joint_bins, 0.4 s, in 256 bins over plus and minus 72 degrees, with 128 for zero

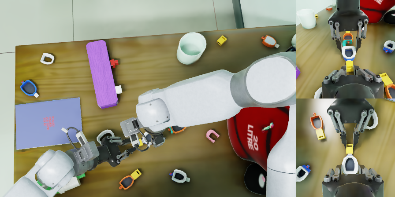R joints -129 -87 72 104 73 -35 -25, 349 11 23, -2 4 -100, 94 33 -1, 45. L joints 64 -30 4 -117 -26 20 28, 331 63 12, 26 -74 -62, -94 -33 0, 20. Camera 121 43 1229, 28 -2 -96, -9 -100 0

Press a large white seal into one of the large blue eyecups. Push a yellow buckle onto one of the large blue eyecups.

128 128 128 128 128 128 128 0 127 127 129 128 129 130 128 0
